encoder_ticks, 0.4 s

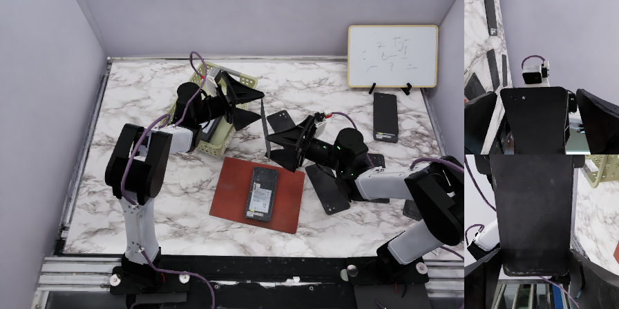R joints 27 90 27 61 -33 90, 284 -22 193, 50 86 -3, -3 -1 -100, 75. L joints -19 116 62 53 51 -89, 410 12 195, 36 -93 -1, -1 -2 100, 92. Camera -155 76 940, 49 0 -87, -3 -100 -2
2360,3068,2359,2740,1676,3069,75,1835,3365,2753,2652,2623,1041,92

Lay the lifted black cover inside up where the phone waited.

2265,2937,2448,2365,1602,2872,61,1854,3274,2819,2291,2626,1283,92
